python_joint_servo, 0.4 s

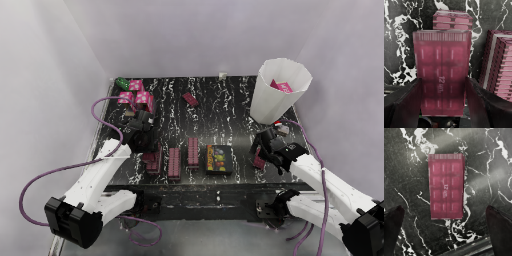R joints 28 60 38 -42 28 45, 219 -254 95, 55 -25 -80, -40 -92 0, 91. L joints -19 62 55 -60 -10 -20, 206 256 149, 40 5 -91, 9 -100 -1, 49. Camera -103 45 850, 51 4 -86, 3 -100 -2
right.servo_j([0.484, 1.054, 0.658, -0.737, 0.489, 0.787])
right.gripper.move(0.091)
left.servo_j([-0.329, 1.084, 0.958, -1.049, -0.167, -0.356])
left.gripper.move(0.049)

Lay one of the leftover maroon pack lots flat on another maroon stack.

right.gripper.move(0.093)
left.servo_j([-0.364, 1.066, 0.910, -1.008, -0.163, -0.338])
left.gripper.move(0.005)
